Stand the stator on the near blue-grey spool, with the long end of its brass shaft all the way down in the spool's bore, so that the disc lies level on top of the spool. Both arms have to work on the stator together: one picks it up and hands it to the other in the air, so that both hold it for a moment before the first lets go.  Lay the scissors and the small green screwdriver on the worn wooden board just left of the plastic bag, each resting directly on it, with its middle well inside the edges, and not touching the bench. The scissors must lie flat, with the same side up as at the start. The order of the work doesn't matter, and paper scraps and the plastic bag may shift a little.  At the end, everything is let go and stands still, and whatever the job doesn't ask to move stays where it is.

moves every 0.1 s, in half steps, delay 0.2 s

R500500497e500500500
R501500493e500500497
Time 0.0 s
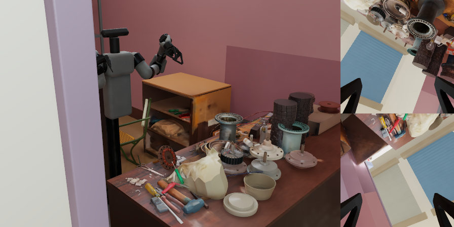C520 R419596657554561442584457533089e332625706 L516596745551562440541544580089e478624837

R499502483500502497500e503502494
R500502473e504504493
R499502465498504496500e505504488
R498502458500506494500e506506487
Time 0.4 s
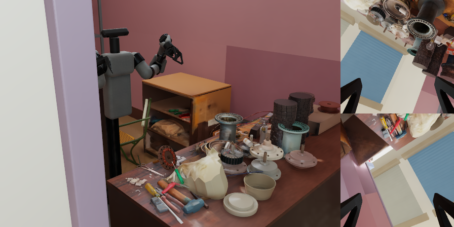C520 R419598653553562442585456531089e333626706 L516596745551562440541544580089e478624837

R497504452500506494500e508506485
R498508445500506494500e508506483
R499512438501506493500e509508481
R501518433501506493500e512510481
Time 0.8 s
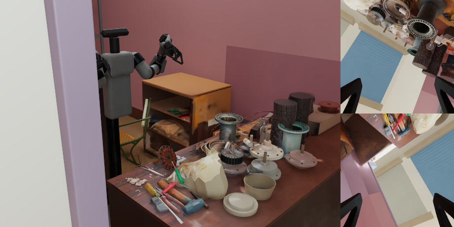C520 R419602644552562441585455527089e334627703 L516596745551562440541544580089e478624837

R502522432500506494500e513510479
R505528435500506497500e514510478
R508532434500506497500e516510476
R513538434e517510475
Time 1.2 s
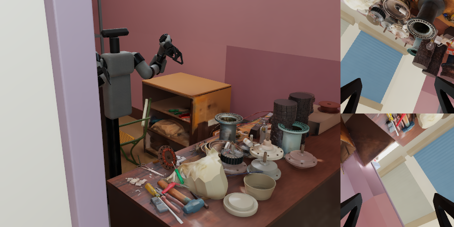C520 R420611628550562440585452522089e337629698 L516596745551562440541544580089e478624837

R516544434500504500500e518512473
R521550441e521510473
R527550446497500503500e521510473
R531556450497498503500e523510475
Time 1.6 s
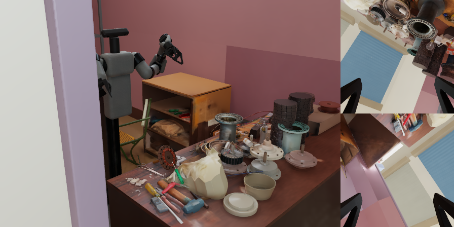C520 R424622617548563440586453520089e340631694 L516596745551562440541544580089e478624837

R537558458497496506500e524508473
R543560466496492507500e525508475
R550562475496490507500e525508475
R552562484495488509500e526506477
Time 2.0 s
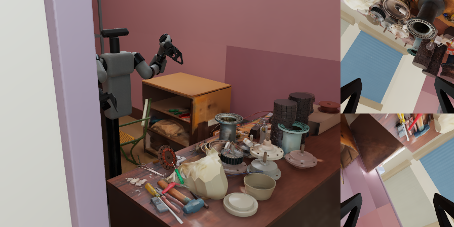C520 R432637609547566441588458523089e344634689 L516596745551562440541544580089e478624837

R556562494493486510500e526506477
R560560502493484510500e527504479
R563558511493482510500e527504479
R563554519491478510500e527502479
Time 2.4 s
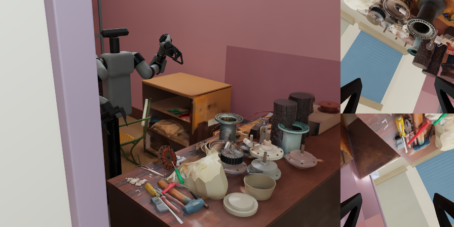C520 R443654609547569444588466533089e349635685 L516596745551562440541544580089e478624837

R564552528491476510500e527500481
R561550533491476510500e526500483
R560544538491476510500e526498483
R558540544488474511500e525496484
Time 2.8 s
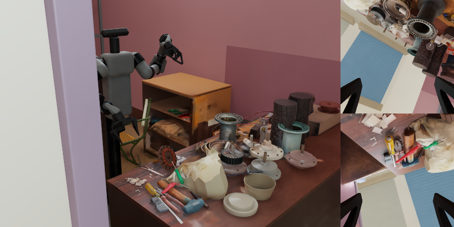C520 R456668617550570449584476549089e355636681 L516596745551562440541544580089e478624837

R554536548488474511500e523496486
R548536551489474509500e522496487
R544530550491474508500e522494487
R540528549491474508500e521494489
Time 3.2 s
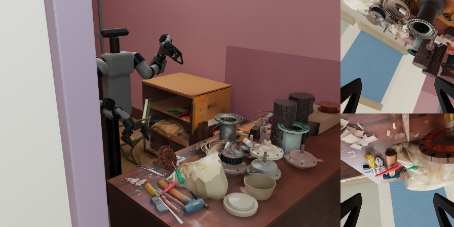C520 R467678629554571455574487566089e359635679 L516596745551562440541544580089e478624837

R535522545489476506500e519494490
R529518545491478508500e516494491
R525516541492480506500e515494492
R520512534492482503500e514494494
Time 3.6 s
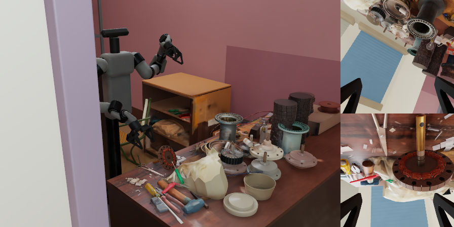C520 R475685642558572461559496580089e363635677 L516596745551562440541544580089e478624837

R516512527493484505500e511494494
R511510521495488503500e510496495
R509502511496492502500e507496495
R505500507e505496497
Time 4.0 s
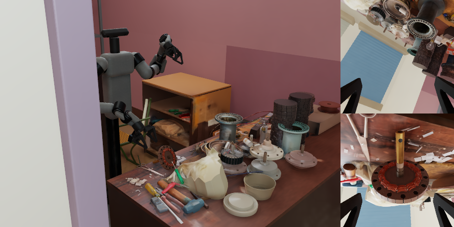C520 R478688649560572464551500586089e364634677 L516596745551562440541544580089e478624837

Re503498497
R501496493
R501496493
R501496493
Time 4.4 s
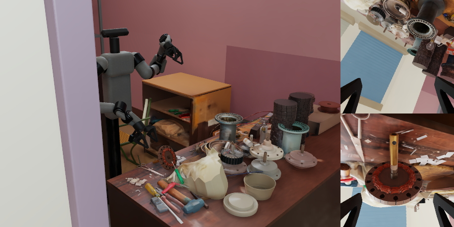C520 R478689650560572465549500587089e365634676 L516596745551562440541544580089e478624837

R501496493
R500498494
R501500496
hold
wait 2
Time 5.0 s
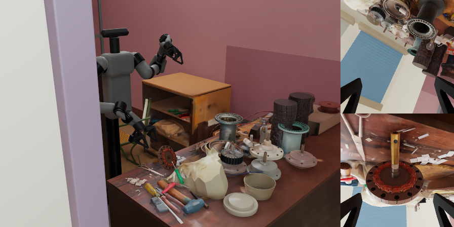C520 R478688649560572465550501587089e366634676 L516596745551562440541544580089e478624837

hold
R518524486500500500460
R537548471500502500460
R549564472503502500470
R558562477505500497491e572514495
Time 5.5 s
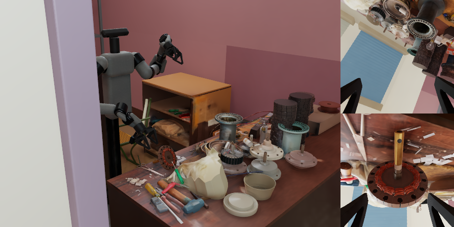C520 R482696644558573463551502586049e371636676 L516596745551562440541544580089e478624837

R554548479e564498488
R545532476
R539520484
R531520495
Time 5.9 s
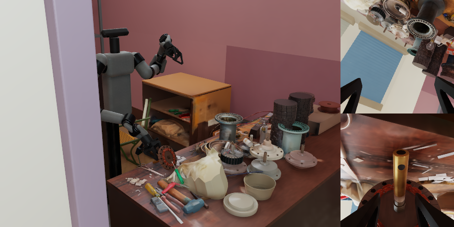C520 R490706639559573464551501586043e382639676 L516596745551562440541544580089e478624837

R519512503501500499460e522484490
R509504502499500499460e509480487
R503494497499500499472
R498496496501500499486
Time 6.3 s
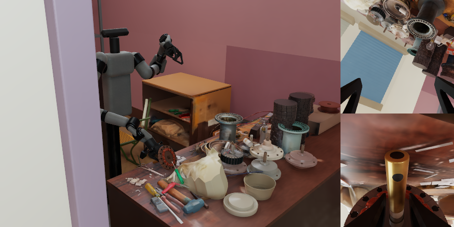C520 R494709640559572465551501586015e387639676 L516596745551562440541544580089e478624837

R500494494499500499486
R498496496499500499486
R500496494
R501496496
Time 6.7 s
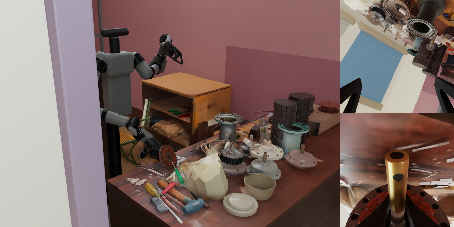C520 R494709640560572465551500586015e387638675 L516596745551562440541544580089e478624837

R500496497
R500496497
hold
hold
hold
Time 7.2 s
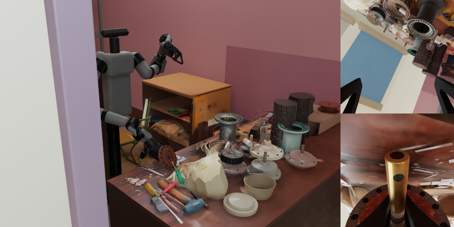C520 R493709640560572465551501586015e387638675 L516596745551562440541544580089e478624837

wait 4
R504472504498498493490 L499512477504502501460
R506444508498496487490 L497524452510502504460
R521420513495494482490e478460480 L494540422517504505460
R542402516492494476490e489454477 L491544408521506503480e577442467
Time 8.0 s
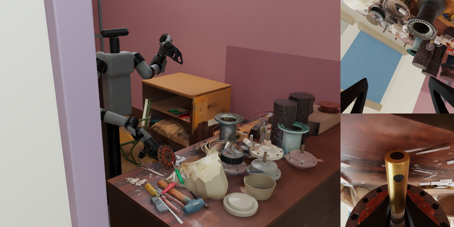C520 R491707641560572466549500587015e385636674 L517598741550564442539542582054e482621836

R549404514488492471490 L489544404521508503500e581430457
R550412507485492465490 L492538407520508502500
R542432513485488463490 L492540407521508503500
R538450526486484458490e497496500 L490546406523506504500
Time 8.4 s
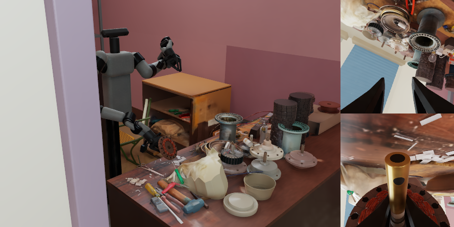C520 R496694644572560464546498589015e381632672 L515608723546574451541532585033e495609828

R545446540486482455490e508496500 L492540404521506503500
R556428539482482457490 L492542404521508503500
R568404532482486451490 L492544404519506503500
R577394540482484449490 L490544406519506503500
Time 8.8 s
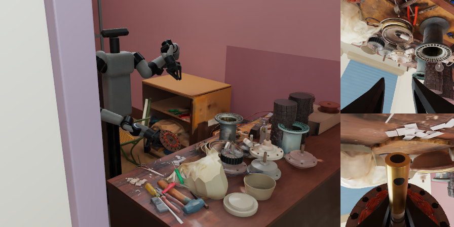C520 R501689651587537469535495593015e382630672 L515617705541583461543520588033e507591812

R578394545482482449490e579466490 L490546406521506503500
R573398547482482451490 L490546406523506504500
R570400544483482453490 L486548407522506506500
R568404547483482453490 L488550409520508505500
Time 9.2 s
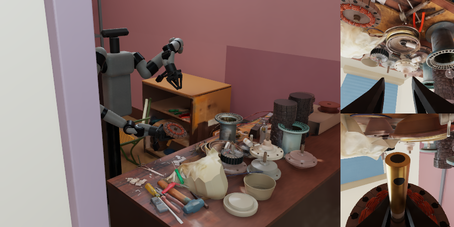C520 R511677659597507475525496597015e393627671 L514625686537589472544510589033e511578790

R556420545488484462490 L487542427519508503500
R549432541491486471490 L488540444516504503500e478480413
R531450525495492479490 L490524469509502502500e486486453
R518466513497496489490 L494508489
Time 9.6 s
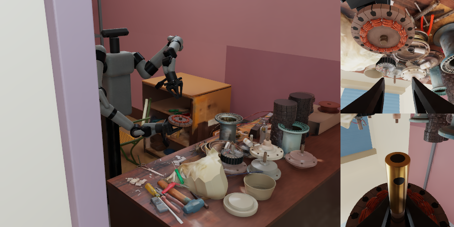C520 R519666665597484484516500599015e404626673 L513633671534592482547501589033e509572771

R512474508498498493490 L497496497
R510474507498498493490 L496496499
R512474505498498493490 L496496499
R512472505498498493490 L497496497
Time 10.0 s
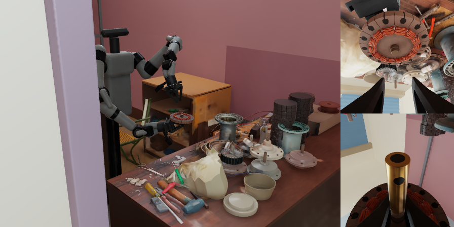C520 R520665666597482486515500599015e407626674 L513635670534593484547498588033e508571766

R510476507500498494490
R507484504
R503490503
R503494500
